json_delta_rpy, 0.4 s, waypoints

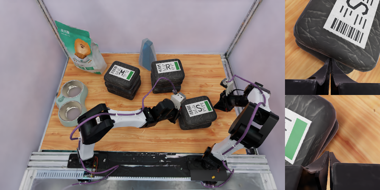R 281 -378 97, 41 61 -68, 65 -71 -25, 0. L 229 -174 97, 44 -77 -47, -77 -59 26, 0. Camera -156 6 947, 51 2 -86, 2 -100 -1

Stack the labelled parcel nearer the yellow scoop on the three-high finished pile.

{"right": {"position": {"x": 0.0, "y": 0.0, "z": -1.8}, "rotation": {"roll": 0.4, "pitch": 0.5, "yaw": -0.2}}, "left": {"position": {"x": 1.8, "y": 2.9, "z": -1.9}, "rotation": {"roll": 0.2, "pitch": 0.0, "yaw": 0.3}}}
